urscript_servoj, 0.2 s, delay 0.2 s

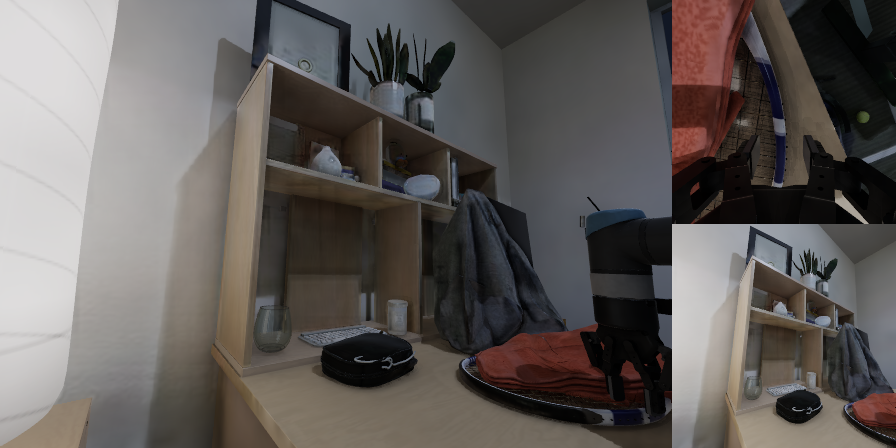R joints -215 -70 122 -142 -90 98, 475 -171 45, 0 0 -100, -72 69 0, 39. Camera 581 506 239, 60 -79 15, -80 -60 3
servoj([-3.7565, -1.2166, 2.1270, -2.4796, -1.5691, 1.7159])
rq_move(137)

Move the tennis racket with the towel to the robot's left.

servoj([-3.7579, -1.2045, 2.1321, -2.4946, -1.5690, 1.7145])
